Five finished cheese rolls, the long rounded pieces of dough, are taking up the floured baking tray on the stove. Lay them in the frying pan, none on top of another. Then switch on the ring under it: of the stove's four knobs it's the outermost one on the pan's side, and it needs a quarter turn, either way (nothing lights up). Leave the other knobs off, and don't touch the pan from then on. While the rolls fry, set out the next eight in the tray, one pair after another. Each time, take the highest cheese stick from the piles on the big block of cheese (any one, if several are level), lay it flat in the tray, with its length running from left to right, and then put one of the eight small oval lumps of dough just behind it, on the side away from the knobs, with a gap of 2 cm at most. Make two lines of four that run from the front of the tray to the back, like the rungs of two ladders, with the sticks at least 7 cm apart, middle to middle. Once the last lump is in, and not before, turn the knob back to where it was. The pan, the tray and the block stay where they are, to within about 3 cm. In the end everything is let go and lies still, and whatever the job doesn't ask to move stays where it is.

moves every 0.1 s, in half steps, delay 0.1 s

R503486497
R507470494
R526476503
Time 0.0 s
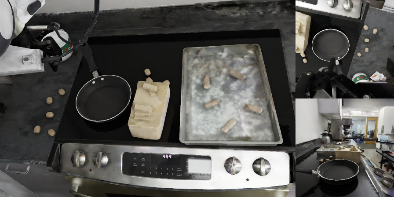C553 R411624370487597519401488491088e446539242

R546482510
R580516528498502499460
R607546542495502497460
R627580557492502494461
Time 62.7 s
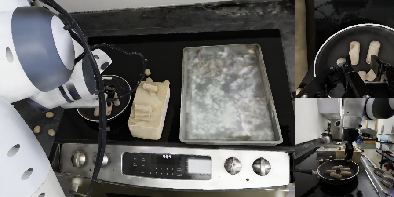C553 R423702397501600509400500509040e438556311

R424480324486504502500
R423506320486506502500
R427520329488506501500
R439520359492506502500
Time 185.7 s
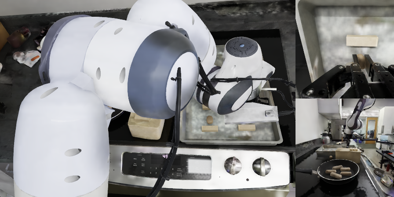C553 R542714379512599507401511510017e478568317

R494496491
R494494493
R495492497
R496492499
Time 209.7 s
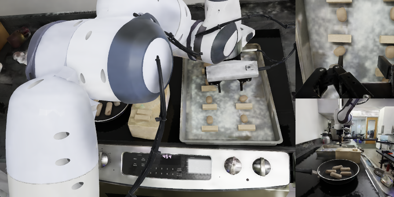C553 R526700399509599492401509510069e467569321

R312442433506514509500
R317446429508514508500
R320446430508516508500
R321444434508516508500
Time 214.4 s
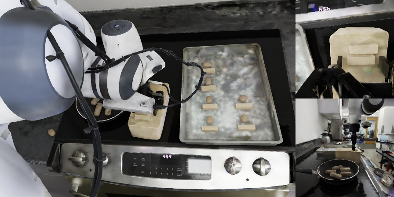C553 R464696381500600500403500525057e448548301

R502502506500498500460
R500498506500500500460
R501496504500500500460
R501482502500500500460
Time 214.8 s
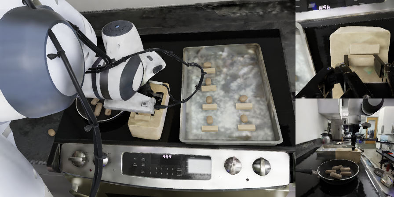C553 R464697382500600500403500524047e448548302

R501466498
R521450503
R543436505498498499490
R588444518497496497490
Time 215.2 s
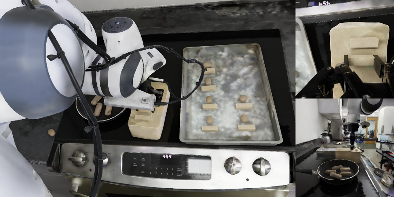C553 R465694384500600501403499524047e448548302

R622460529495494495490
R651488536494492493490
R665514543494490493490
R666538548492488492490
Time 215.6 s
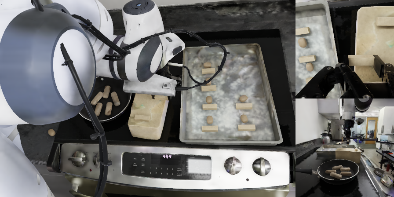C553 R485688391502600503402501522047e453550304

R662552554492488492490
R657558561492488492490
R654558566492490494490
R655556568495490495490
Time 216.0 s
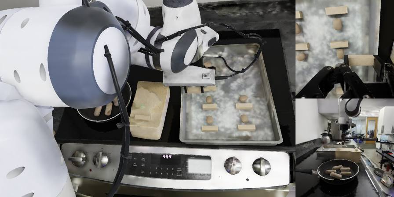C553 R510695398507600501401506516047e461559314

R655554568495490495490
R641552563495492497490
R626550561495492497490
R599546552496494499490
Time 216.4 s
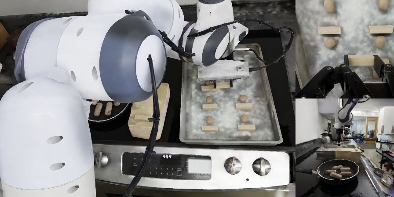C553 R530702405510600500401510512047e468571323

R577540546
R554536537
R540534533
R526530526
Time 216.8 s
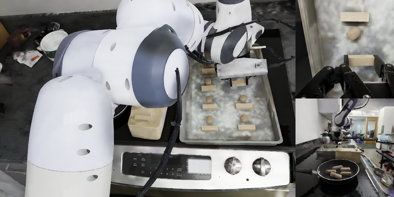C553 R542709410511599499401511510047e475582328

R516528521
R508520514
R505514509
R501504502
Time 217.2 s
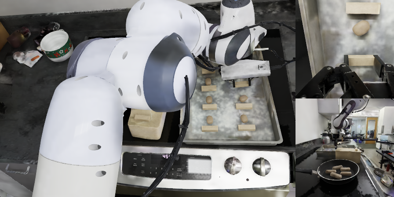C553 R545714413511599499401511509047e477588330

R498496494
R498492492
R498490494
R498490494
R497490495
R497490495
R497490495
R497490495
R497490495
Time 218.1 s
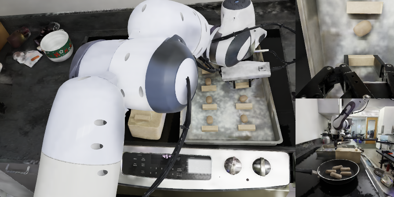C553 R545715412511599499401511510047e478589330

R495490497
R496490499
R498494499
hold
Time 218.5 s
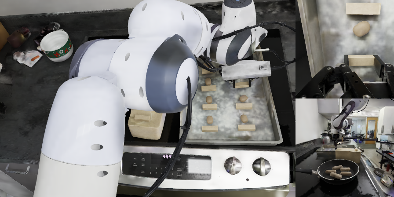C553 R544714412510600499401510510047e478589330

hold
R499502496
R499502496
R499502496
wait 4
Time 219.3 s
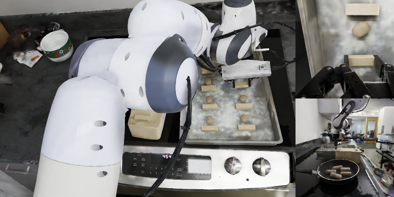C553 R544714412509600498401510510047e478588330

hold
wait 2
R501498502499498498514
R501498502499498498513
R498482501499498498513
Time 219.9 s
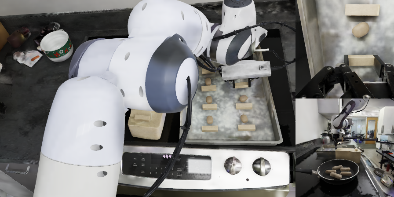C553 R544714412509600498401510509052e478588330

R496466501499498498508
R478432502499496498473
R457404501498494499472
R411394501496490501476
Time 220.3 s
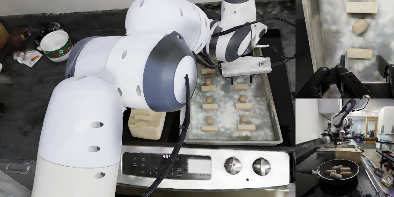C553 R543709413510600500401510508053e476585329

R374396501494486502485
R344418498494484502495
R329440494494484502500
R324464493494484502500
